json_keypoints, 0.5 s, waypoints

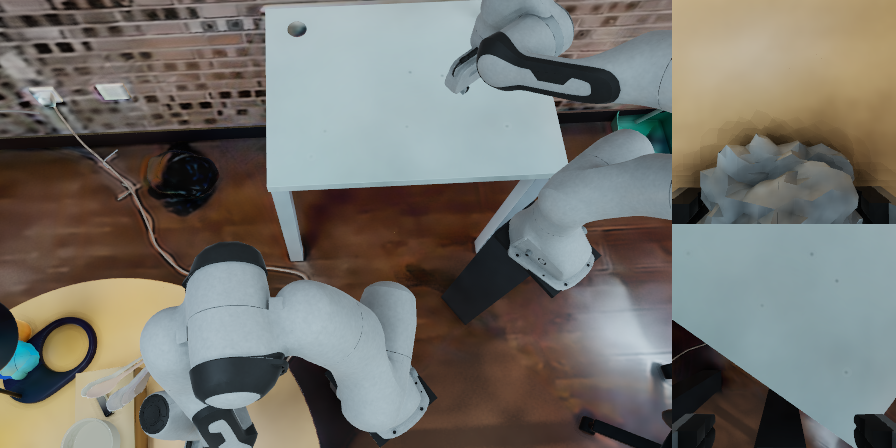R 326 -281 307, -3 0 -100, 1 -100 0, 78. L 125 611 -7, -17 -16 -97, 69 -73 0, 78. Camera -44 406 1293, 28 -22 -94, -61 -79 0
{"right": {"points": [329.6, -280.9, 427.2, 326.0, -231.9, 307.4, 326.8, -329.4, 307.1]}, "left": {"points": [145.1, 630.3, 110.1, 158.8, 575.3, -6.5, 91.4, 646.5, -6.8]}}

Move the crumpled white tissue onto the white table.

{"left": {"points": [144.8, 629.9, 109.6, 150.3, 583.4, -7.2, 98.8, 639.0, -7.2]}}
